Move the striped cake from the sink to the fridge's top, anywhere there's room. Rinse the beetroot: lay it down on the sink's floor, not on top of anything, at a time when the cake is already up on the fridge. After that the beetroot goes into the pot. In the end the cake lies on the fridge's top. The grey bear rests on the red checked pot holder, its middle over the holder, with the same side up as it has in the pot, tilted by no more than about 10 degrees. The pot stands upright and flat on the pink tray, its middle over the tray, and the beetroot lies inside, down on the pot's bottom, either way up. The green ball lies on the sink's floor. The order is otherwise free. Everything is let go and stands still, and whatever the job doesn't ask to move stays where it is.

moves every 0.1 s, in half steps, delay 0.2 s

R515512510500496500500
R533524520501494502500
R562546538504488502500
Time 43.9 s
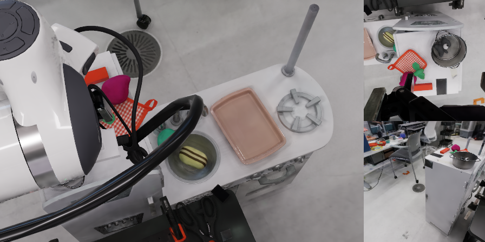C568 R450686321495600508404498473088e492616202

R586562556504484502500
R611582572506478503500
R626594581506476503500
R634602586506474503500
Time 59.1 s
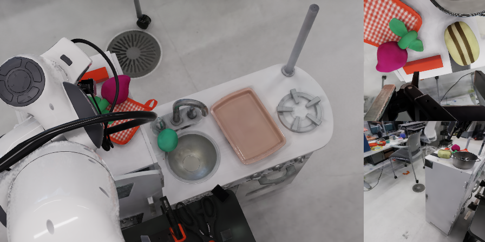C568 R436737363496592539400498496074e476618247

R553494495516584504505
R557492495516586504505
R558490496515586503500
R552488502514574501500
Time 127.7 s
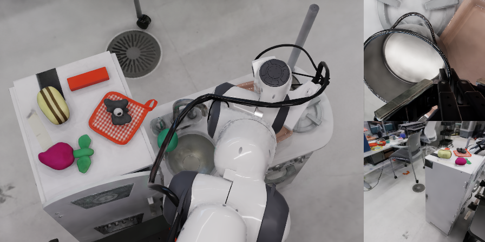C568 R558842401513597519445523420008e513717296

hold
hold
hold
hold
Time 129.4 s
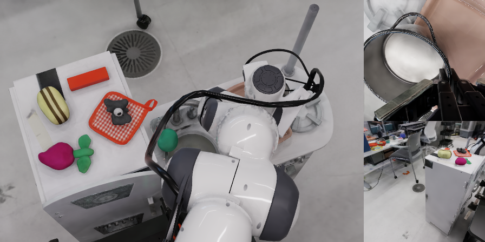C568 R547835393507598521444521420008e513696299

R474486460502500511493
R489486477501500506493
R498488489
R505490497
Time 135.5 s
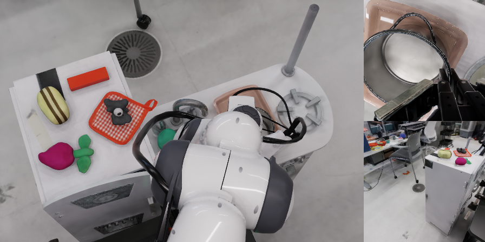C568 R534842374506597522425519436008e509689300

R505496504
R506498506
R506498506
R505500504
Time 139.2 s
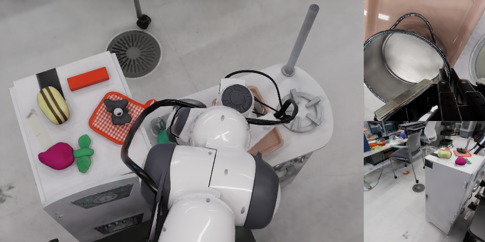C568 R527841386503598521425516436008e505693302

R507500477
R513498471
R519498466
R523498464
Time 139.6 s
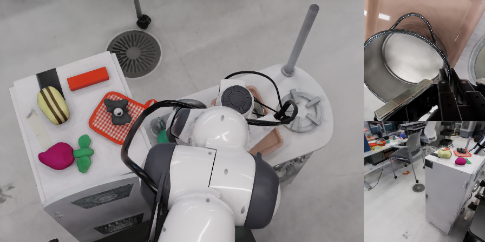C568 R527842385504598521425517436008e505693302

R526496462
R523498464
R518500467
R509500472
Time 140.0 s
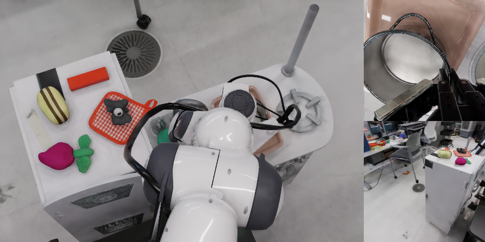C568 R530842383505598521424517437008e506692301

R502500476
R500500479
R500500479
R500500479499496498533
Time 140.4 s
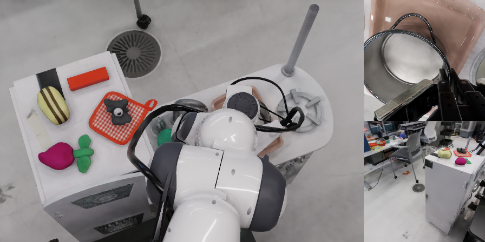C568 R532842382505598521424518437008e507692301

R500500479500496500533
R500498484500498500532
R500494496500500500522
R500490507502500499512
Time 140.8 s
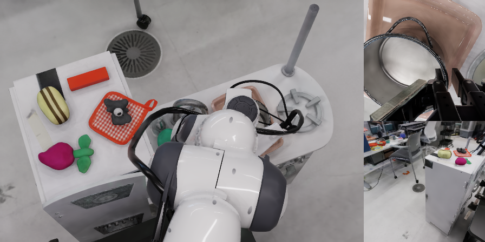C568 R532843379505598521425518436023e508692301

R498488513
R497492511
R499498505
hold
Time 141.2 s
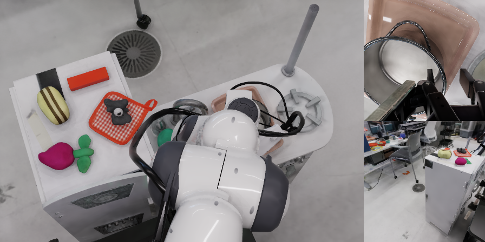C568 R532842379505598521425518436040e508691301

R499504498
R500504500
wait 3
R503504501
R503504501
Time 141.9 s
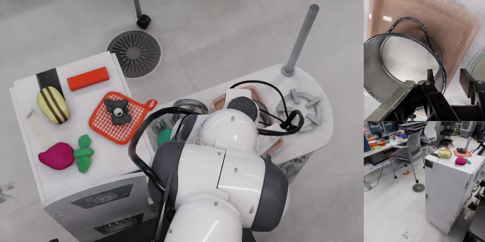C568 R531842379505598522425518436040e508690301

R503504501
R503504501
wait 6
R500500504
R500500504
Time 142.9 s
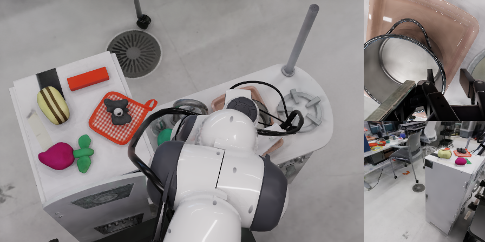C568 R532842378505598521425518436040e508690301

hold
hold
hold
hold
hold
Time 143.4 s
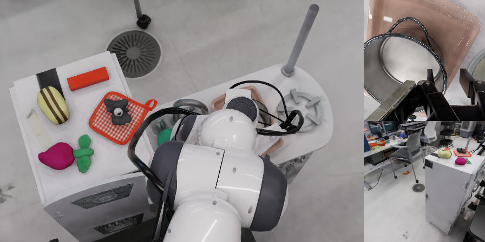C568 R532842379506597522425518436040e507690301

hold
R501476497
R500454496
R497414490
R494376482
R486334469496492505507
R478306458492486507507
R468290445488474512508
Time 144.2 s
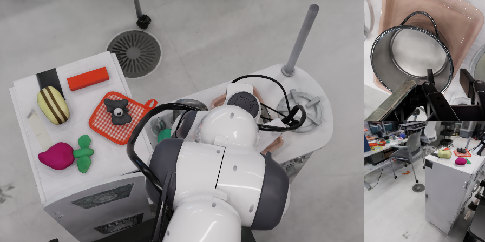C568 R532834381506597524425520437040e507684300

R457284435484462516500
R454282429483454519505
R457284426483450519500
R458288427485448518506
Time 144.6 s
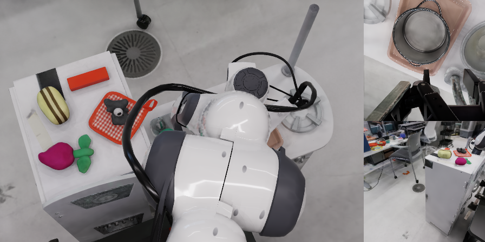C568 R529808381501598522430516430049e508662293

R459292429485448518500
R455296431487446517507
R452300433487446517500
R436308431488444519506
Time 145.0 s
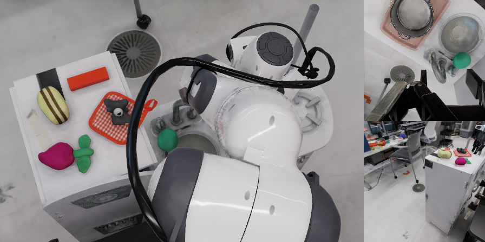C568 R524778377487598514446505416056e511642279

R422316430488442519500
R396336429492442521507
R377354428494442525500
R355390422496446525507
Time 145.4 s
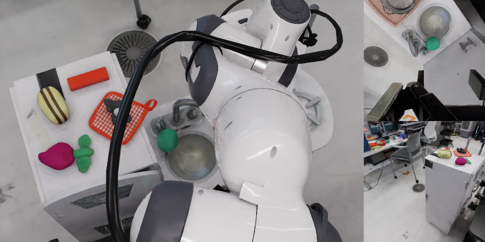C568 R515752370476597503468495405063e507630267

R343418418499450526500
R335454411502454524506
R330480407501458522500
R328496404502460520506
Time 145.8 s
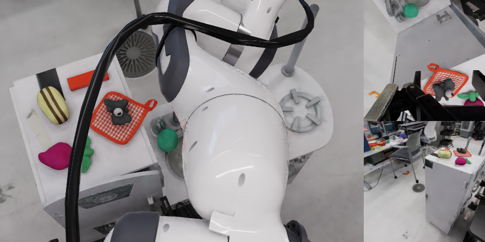C568 R493735364464593494492491401070e501624260

R328504404502460520500
R341506410504462519506
R354506416505466516500
R384504431507472512500
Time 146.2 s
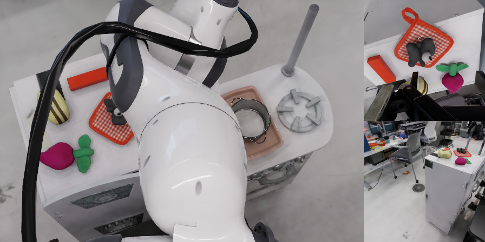C568 R466735353455588486511490401076e495621256

R404502443509476511500
R438500457508482507500
R463498468509486504500
R485496479508490502500
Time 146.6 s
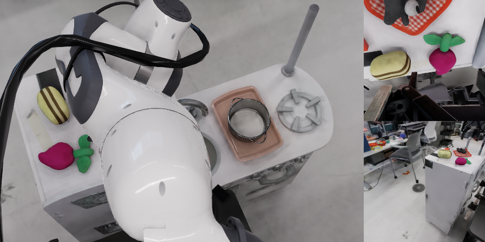C568 R446737345450584480525491403079e491620255

R497494483508494502500
R504494486507496500500
R505494488507496500500
R505494488508496498500
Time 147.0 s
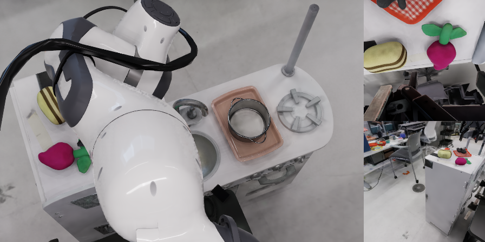C568 R442737343449584479528492404079e490620255

R505494488509496499500
R505494488506496499500
R505494488
R503496494
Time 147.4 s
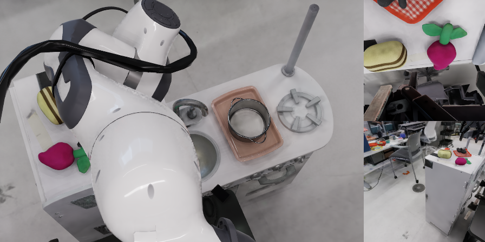C568 R442737343449584480528494404079e489620254

hold
hold
hold
hold
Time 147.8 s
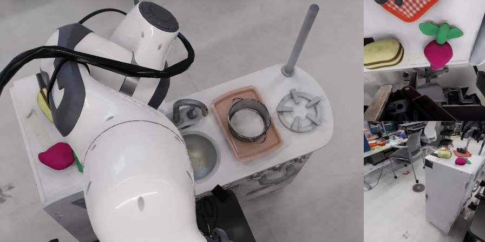C568 R442736341451585481529495405079e488619252

hold
R498502504
R497502502
R497502502
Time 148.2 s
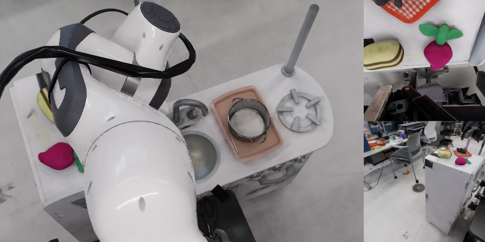C568 R443736341451585481529495404079e488619252

R497502502
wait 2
R499500503
R500498504
R500496504
R500496504
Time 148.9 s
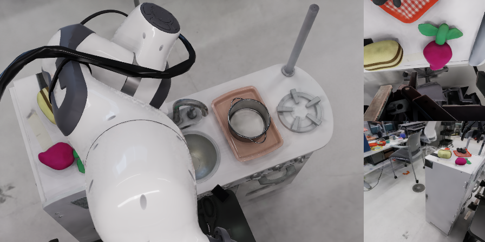C568 R442737341450584480529495405079e488619252

hold
hold
hold
hold
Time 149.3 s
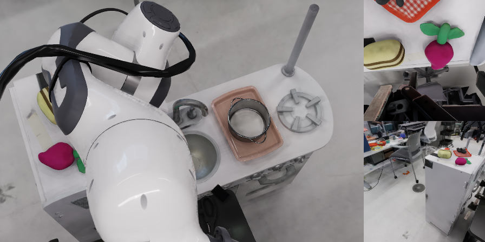C568 R442736342450585481529496404079e488619253

hold
R491518496
R483534494
R466562490
R454584485500502500495
R449590481
R452584477
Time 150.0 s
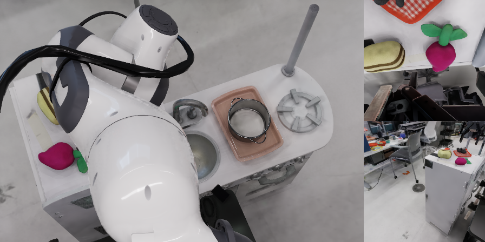C568 R440740342450584480529495404079e489620255

R463566480
R472552484
R478540485
R480536486
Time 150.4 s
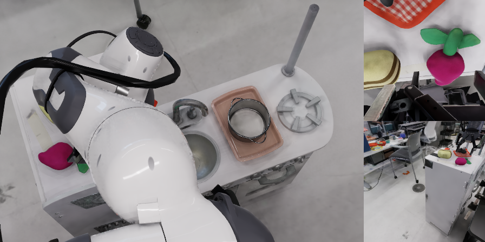C568 R434752339449584480529495404074e490623261

R480534486
R482532485
R486522487
R491514489
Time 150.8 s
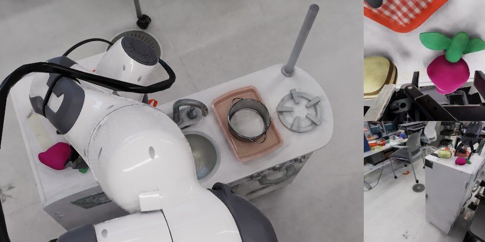C568 R431757338449583480528494404074e491625264

R495508491
R496506493
R496506493
R496506493
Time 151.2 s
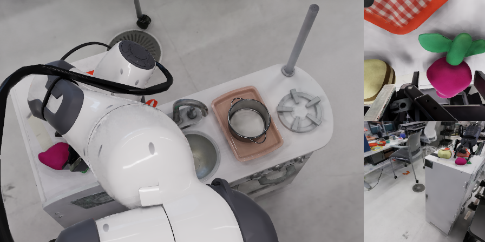C568 R430758337449583480528494404074e491625265

R498504492502498496460
R499502494502498496460
R502500496501500497460
R506498499501500497460
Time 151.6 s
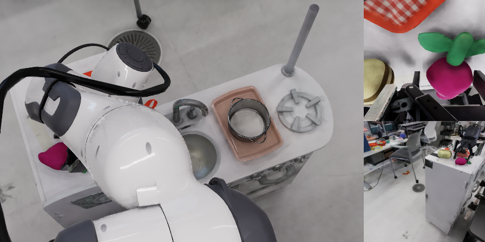C568 R429759337449584480529495404067e490625265

R509496499501500497460
R508496498501500497460
R505496497502500499460
R502498496500500500460
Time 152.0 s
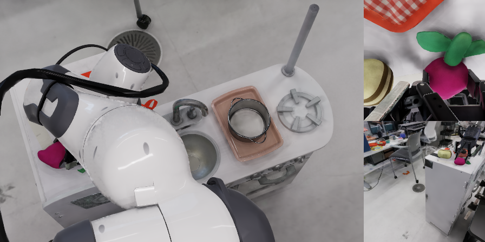C568 R429759337450584481529495404051e490625265

hold
hold
hold
hold
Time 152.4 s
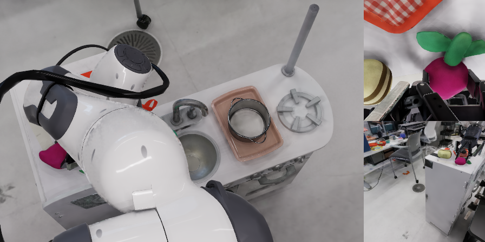C568 R430759336450585481529495404051e490625264

hold
hold
hold
hold
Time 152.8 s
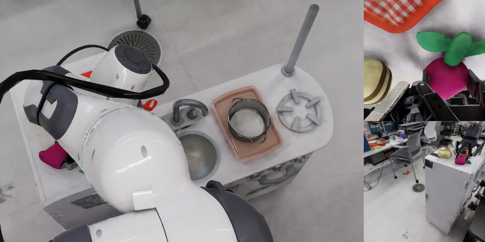C568 R430759336450584481528495404051e489624264

R498476501
R498454501
R501412502
R504376502
R545358518500500493490
R585354531501500486490
R635392549502502476490
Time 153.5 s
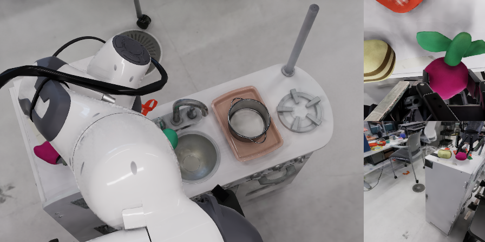C568 R430749337449584481530497405051e488622258

R669434559501502469490
R684470566500502468490
R686490570497502467490
R685496575496502470490
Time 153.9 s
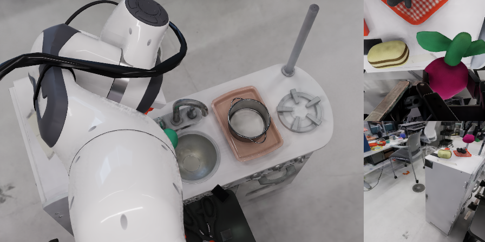C568 R447733344459590485530498405051e486618249

R679498581496502470490
R678500584496502470490
R679502585496504470490
R680514587498504469490
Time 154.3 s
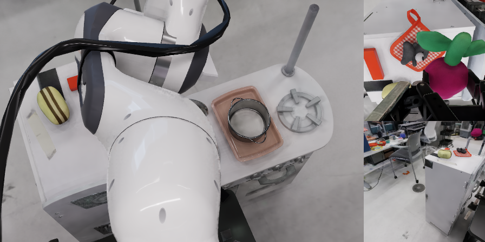C568 R475730354474596488530496405051e491619252

R683526588498504469490
R679554588499504466490
R673578587499504463490
R654616586500504468490
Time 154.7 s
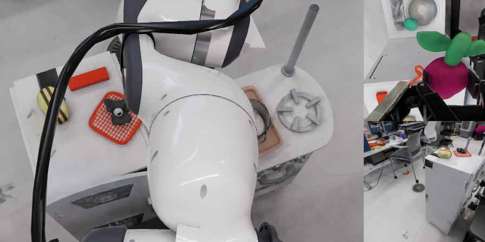C568 R501730365489599491530494405051e496623259

R635644585502504471490
R610672577502504476490
R592690571502504476490
R573700562503504477490
